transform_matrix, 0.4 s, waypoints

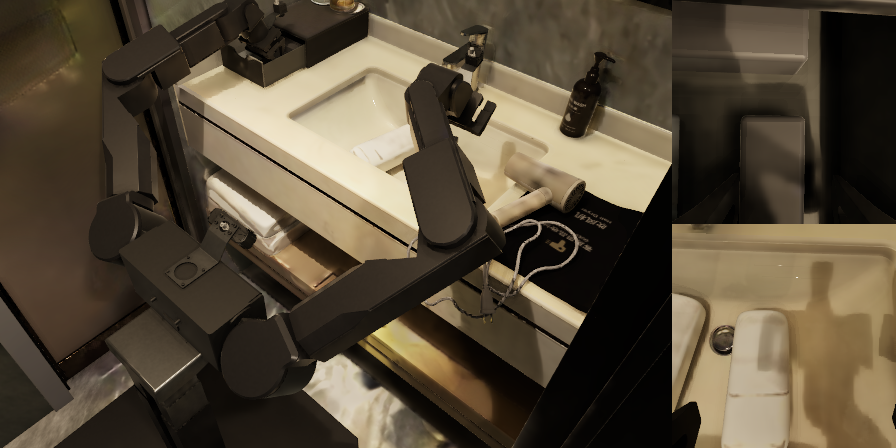R 689 -153 126, 66 4 -75, 6 -100 0, 99. L 697 411 40, 44 -9 -89, -1 -99 10, 47. Base. Camera -162 -591 760, 52 47 -71, 67 -74 0
right matrix: 0.747 0.064 0.662 0.689 0.046 -0.998 0.044 -0.153 0.664 -0.003 -0.748 0.126; gripper: 0.099
left matrix: 0.898 -0.008 0.439 0.697 0.037 -0.995 -0.094 0.411 0.438 0.101 -0.893 0.040; gripper: 0.047
base: 0.000 0.000 0.000

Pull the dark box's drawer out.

right gripper: 0.100
left matrix: 0.900 -0.007 0.435 0.695 0.037 -0.995 -0.092 0.413 0.434 0.099 -0.896 0.033; gripper: 0.046
